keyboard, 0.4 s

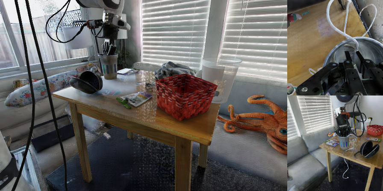R -189 140 765, -21 97 -16, -55 2 84, 14. Camera 226, -1 39 92, 100 2 0

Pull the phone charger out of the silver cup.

> d1 w1 x14
